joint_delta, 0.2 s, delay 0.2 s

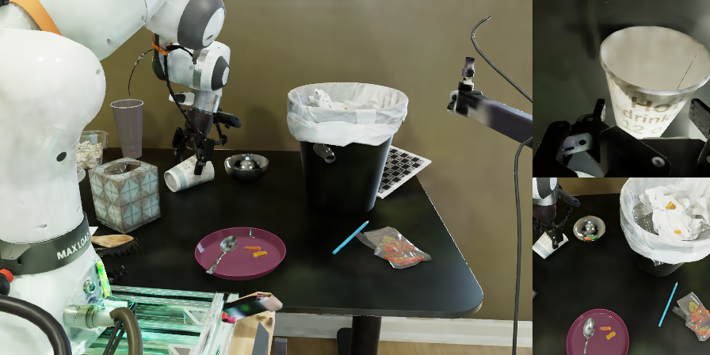R joints -23 65 27 -71 -15 114 -139, 661 -1 49, -28 22 -93, -63 -78 1, 88. Camera -532 -370 562, 91 11 -40, 13 -99 0

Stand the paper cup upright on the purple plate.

R497497499478496529502499
